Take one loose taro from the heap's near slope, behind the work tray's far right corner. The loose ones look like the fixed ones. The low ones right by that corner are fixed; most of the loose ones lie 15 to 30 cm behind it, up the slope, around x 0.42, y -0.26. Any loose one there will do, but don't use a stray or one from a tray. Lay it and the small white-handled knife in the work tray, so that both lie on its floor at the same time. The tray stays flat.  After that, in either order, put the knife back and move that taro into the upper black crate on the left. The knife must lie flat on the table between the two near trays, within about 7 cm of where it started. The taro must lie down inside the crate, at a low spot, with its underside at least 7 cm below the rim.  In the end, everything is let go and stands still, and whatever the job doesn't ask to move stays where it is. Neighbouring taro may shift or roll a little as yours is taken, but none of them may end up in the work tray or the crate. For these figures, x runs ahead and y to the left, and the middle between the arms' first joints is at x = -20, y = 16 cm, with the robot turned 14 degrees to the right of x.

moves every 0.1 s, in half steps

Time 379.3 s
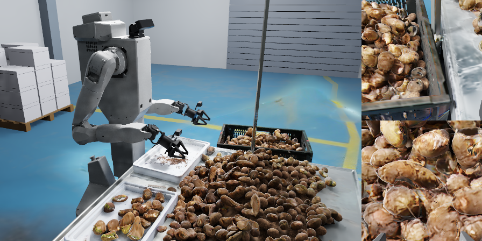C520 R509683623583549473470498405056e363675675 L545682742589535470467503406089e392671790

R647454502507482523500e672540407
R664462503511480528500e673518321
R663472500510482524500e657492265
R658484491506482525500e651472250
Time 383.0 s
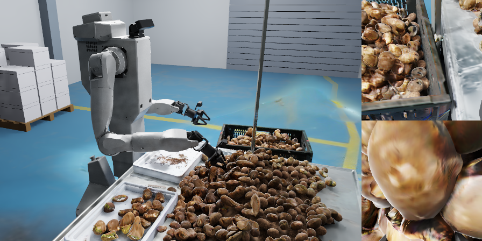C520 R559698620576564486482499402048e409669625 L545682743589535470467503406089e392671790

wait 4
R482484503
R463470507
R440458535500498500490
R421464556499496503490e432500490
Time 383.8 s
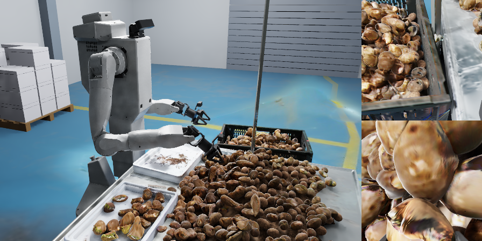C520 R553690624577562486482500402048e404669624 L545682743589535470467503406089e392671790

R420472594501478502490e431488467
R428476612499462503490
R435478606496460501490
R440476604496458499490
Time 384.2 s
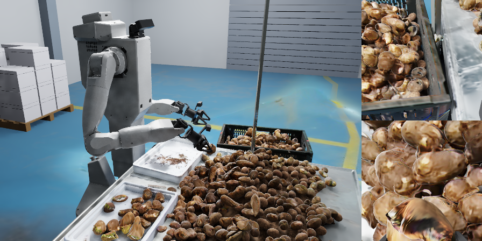C520 R539686648577563507508501400048e394666617 L545682743589535470467503406089e392671790

R440482609498456501490e483458432
R438488609498456501490e493454431
R439492599496458499490
R441496594494458495490
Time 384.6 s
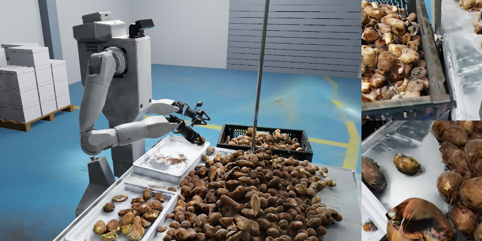C520 R526685673570564531540501408048e392659607 L545682743589535470467503406089e392671790

R433508602497456497490
R429516602498456501490
R432520599497458499490
R438518597499458496490
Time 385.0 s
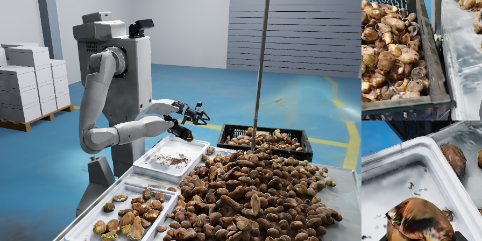C520 R511690695556564552567501426048e393656602 L545682743589535470467503406089e392671790

R446538584499462498490e528490489
R455558572499466498490e529498497
R480566538497480499490
R496564514497492499490
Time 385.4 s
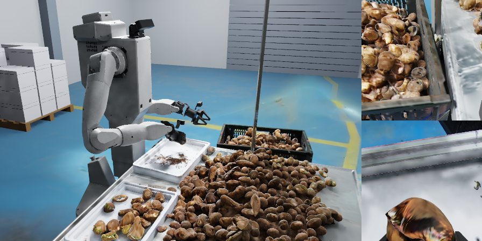C520 R502702708544564562581501441048e397655601 L545682743589535470467503406089e392671790

R502546508
R500534508
R502524506
R501518504
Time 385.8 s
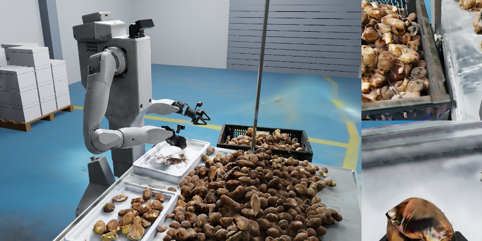C520 R502709708545564562581500442048e397656603 L545682743589535470467503406089e392671790

R499512504
R497510505
R497506505
R497502505
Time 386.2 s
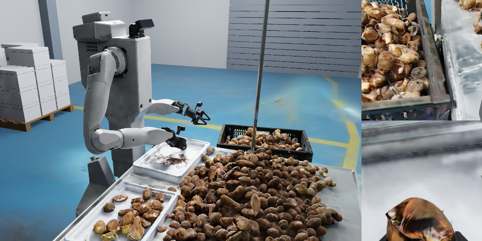C520 R502711708545564562581500442048e397657603 L545682743589535470467503406089e392671790

R499498504
R497498505
R497498505
R497498505
R499498504
hold
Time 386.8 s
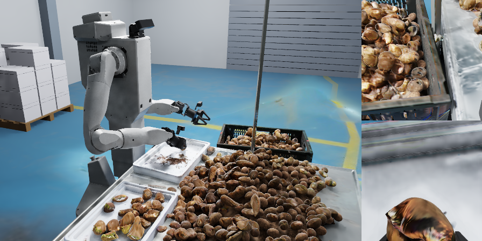C520 R502710708544564563581500442048e397657603 L545682743589535470467503406089e392671790

hold
hold
hold
R500502500500502500522
R500502500500500500522
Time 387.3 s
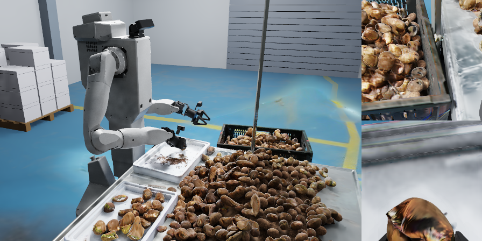C520 R502710708545564563581500442049e397657604 L545682743589535470467503406089e392671790

R500500500500500500520
hold
hold
hold
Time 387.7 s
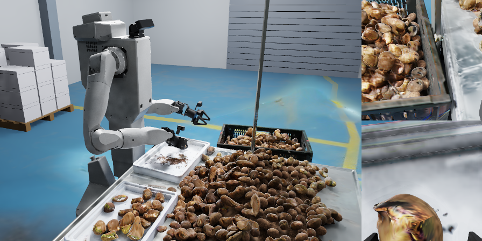C520 R502710709545564563581500442068e397657604 L545682743589535470467503406089e392671790

hold
R492468488
R482436476
R468408449499506503500
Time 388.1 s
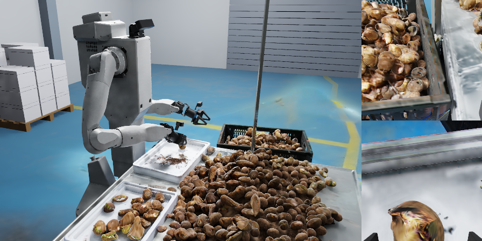C520 R501703709545563564582500442068e396655602 L545682743589535470467503406089e392671790

R455406424494512508500
R438432402490524516500
R424460392489532520500
R410494386489534524474
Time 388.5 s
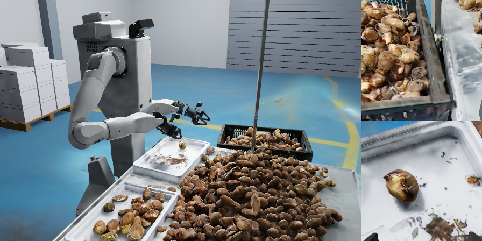C520 R491685688551570551569503427062e382642590 L545682743589535470467503406089e392671790

R404512381489534526474
R407516376489536526487
R408516372487536527500
R405514368488538529500e434360443
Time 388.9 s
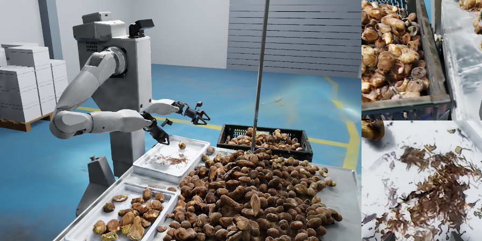C520 R478687666549580535549508413042e367625582 L545682743589535470467503406089e392671790

R403512363488540529500e449336438
R399508351486544529500e467310435
R403508356486542528500e484308440
R414506372487536525500e497324451
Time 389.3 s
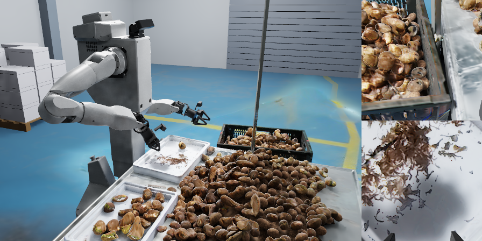C520 R468688651546586524533509406042e361607575 L545682743589535470467503406089e392671790

R415504374487536525500e509322455
R426502385486532521500e516340464
R435496378485534519500e523340472
R449492388486530515500e523360480
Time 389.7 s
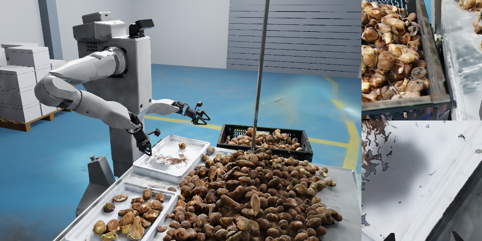C520 R458688634540591511515506401042e363584569 L545682743589535470467503406089e392671790

R428506390488530521500e527360485
R435512420491522519500e523398493
R440508401489524518500e525398499
R447518403492520513500
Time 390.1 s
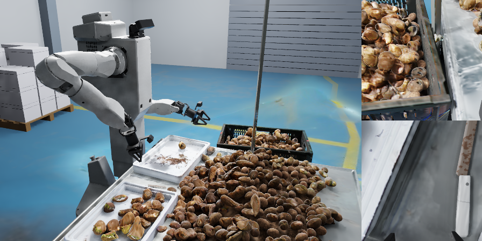C520 R445690618529596502497503400042e367565568 L545682743589535470467503406089e392671790

R458526412492512509500
R480528441495506504500
R489528466
R493526483
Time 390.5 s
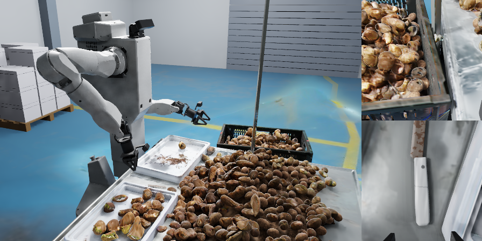C520 R442695606527596497493498400042e368560568 L545682743589535470467503406089e392671790

R494524494
R497514499
R498506501
hold
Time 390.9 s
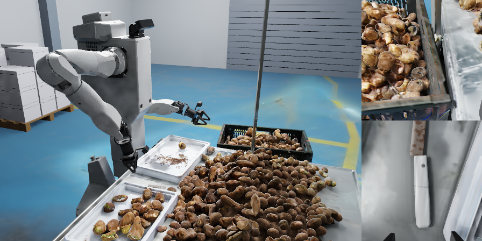C520 R441697606527596497493499400042e367564568 L545682743589535470467503406089e392671790

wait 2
R510516499
R521530500
R530548503502498499500
R519538507
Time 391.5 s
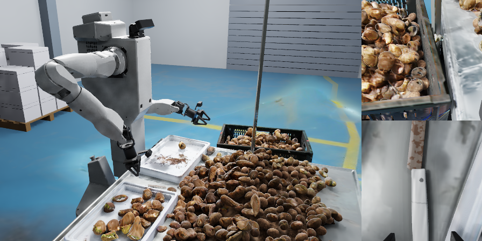C520 R446703606527596498494499400042e365573568 L545682743589535470467503406089e392671790

R521542506
R516530503501498502500
R522540504
R520548504500498500500
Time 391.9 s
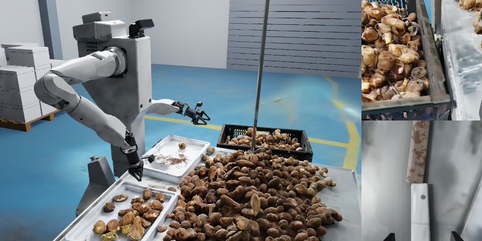C520 R448710606526596498496499400042e362585570 L545682743589535470467503406089e392671790

R518546505
R511538509
R507524502
R504518501
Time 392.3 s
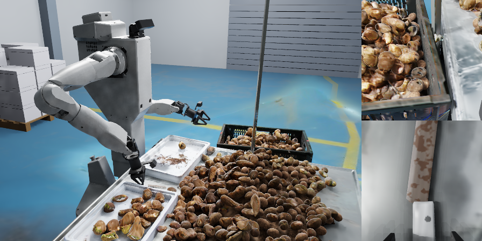C520 R450717607527596498496500400042e359596572 L545682743589535470467503406089e392671790

R504514499
R503510501
R501506502
R503504501
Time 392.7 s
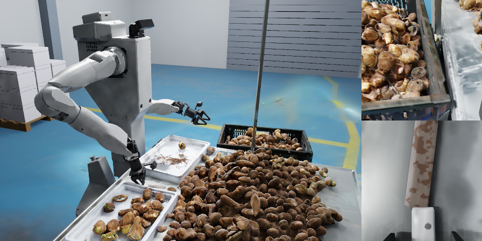C520 R450719607527596498495500400042e359598573 L545682743589535470467503406089e392671790

hold
hold
R500500500500500500460
R500500500500500500460
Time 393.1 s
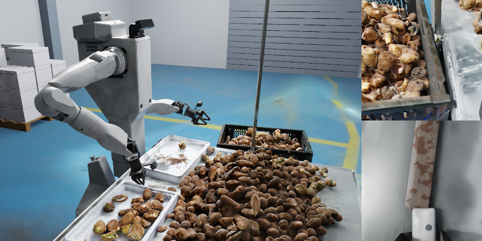C520 R451719607527596499496500400022e359598573 L545682743589535470467503406089e392671790

R500500500500500500474
R501500497500500500484
R501500497500500500484
R499500498500500500484
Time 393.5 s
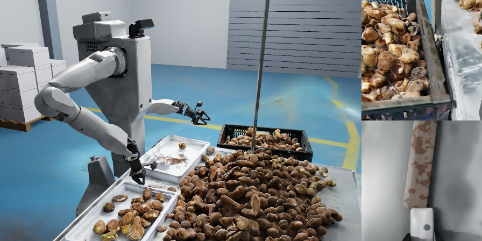C520 R451719607527596499496500400017e359597573 L545682743589535470467503406089e392671790

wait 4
R500474500
R500448500
R504414505500496500490
R511396507497494499490
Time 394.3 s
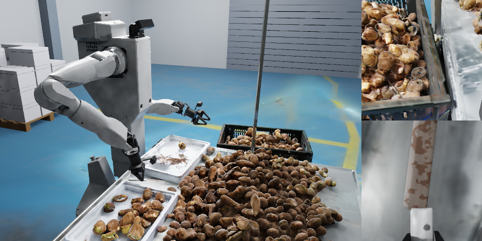C520 R450709608526597500496501400017e361589571 L545682743589535470467503406089e392671790

R521410535497488499490
R532432563497484499490
R540466603501482497490
R547488630504482499490
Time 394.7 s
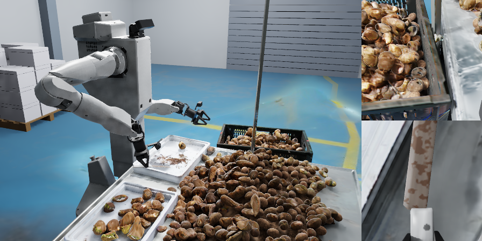C520 R456697619526597500506498400017e362589570 L545682743589535470467503406089e392671790

R555498644504480499490e490698555
R566498658504476499490e509718570
R576510663503476495490e529722581
R581524672503474495490e550722587
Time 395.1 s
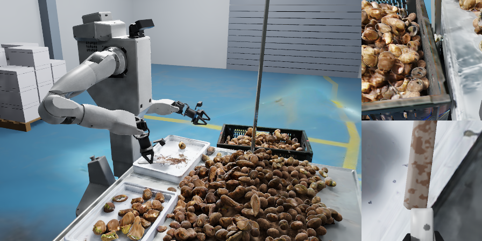C520 R460700634524597502513499401017e362610576 L545682743589535470467503406089e392671790

R570548652503478495490e557692581
R566564630503482495490e562662571
R557566597501486496490e558618553
R546558567501490496490e552578532
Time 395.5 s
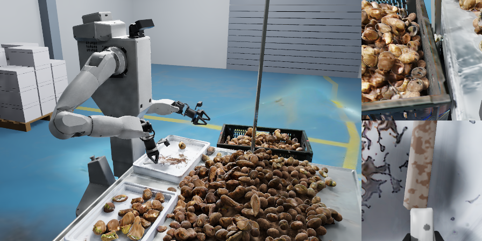C520 R465710650524597506522500402017e367629584 L545682743589535470467503406089e392671790

R534538535501496496490e541536512
R523516506
R517504486
R505506494
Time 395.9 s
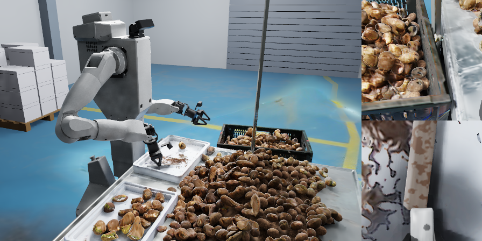C520 R469714652526596505522499403017e372634585 L545682743589535470467503406089e392671790

R502506499e518484484
R501506502e523480480
R510496491
R512496490
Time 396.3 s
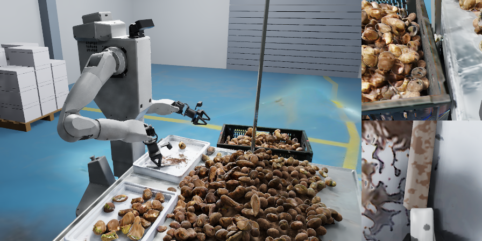C520 R469715653526596506523500403017e375632583 L545682743589535470467503406089e392671790

R505498494
hold
hold
hold
R502498499500500500527 L474504491506512505489
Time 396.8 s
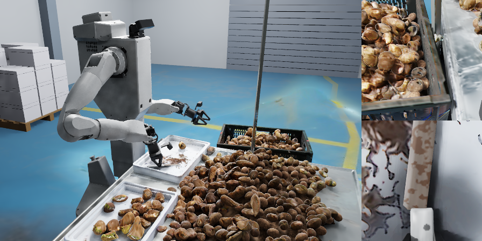C520 R469715652526596506522500403019e375631583 L544682742588536469466502406087e392670791

R502498499500500500527 L446508481509524508489
R500500500500500500522 L432512483516536512495
Re515486487 L432514483519542515500
R500486500e517478482 L438510488521546514500
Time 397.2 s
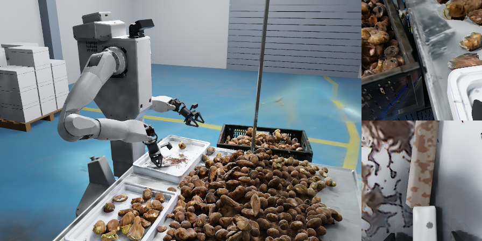C520 R468715653526596506522500403042e376630582 L531685739574547453444506418078e391665807

R505468496 L439506485521548512500
R512454490 L436508484521548512500
R504448499 L431510482521550514500e561458615
R500454500 L430514482522552516500e572454612
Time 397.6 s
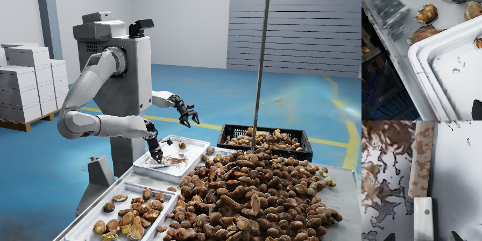C520 R469707653526596506522500402042e377626579 L520686735554559439422508439078e400659826

R499460498e511470482 L430512482522554516500e586452609
R501472496e515472481 L431514480524554516500e601452603
R506472494 L428516478524556516500e615452594
R512480492 L435520474524558516500e631458577
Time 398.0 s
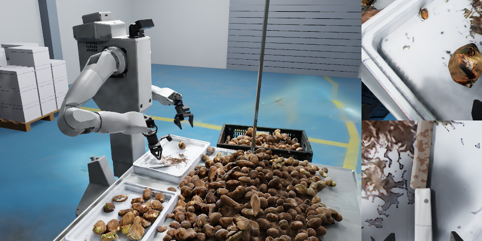C520 R469702652526596505522499403042e379622577 L508689731528570434406504465078e414652841

R504492499 L442526474526558515500e642464560
L463528476520546511500e623480537
Re513486490 L487528479514532506500e596492514
Re515484489 L509520489508514500500
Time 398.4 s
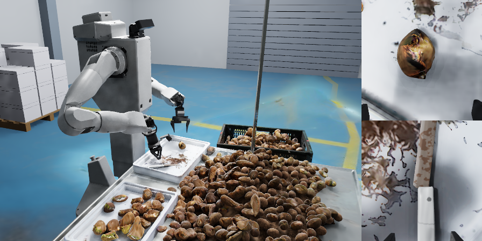C520 R468702653525597506522500403042e379622576 L499694726504578438400499492078e432648848

R509494495 L513512490
R515494493 L504508492
R496504501 L498504494
R489506505
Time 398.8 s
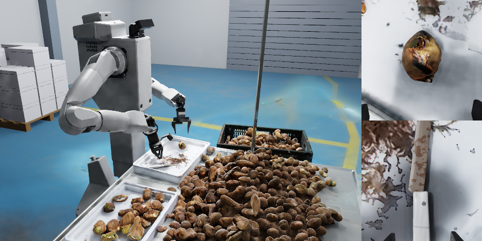C520 R469701652526596505522499403042e381621576 L500695725505579438400500493078e434649847

R497502503
hold
hold
hold
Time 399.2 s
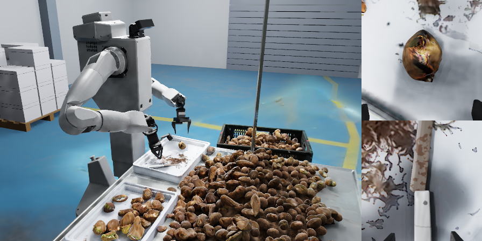C520 R469701652526596505522499403042e381621576 L501696725505579438400500493078e434650846

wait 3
R500516500 L501516483501502502500
R502534499 L501532464
R500546500 L505542450500504500500
R500548506 L510544445499504498500
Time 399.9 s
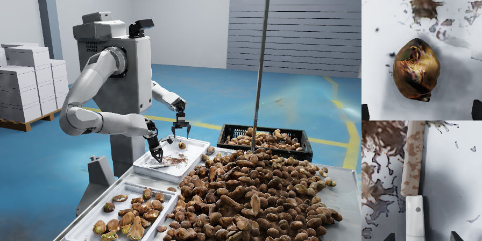C520 R470707651527596504522498402042e381622576 L500703719502580439400499495078e436654841

R497540509 L512540452
R499532509e513506502 L512534459497502499500
R502522506e514500498 L508526470
R509512501 L506522477
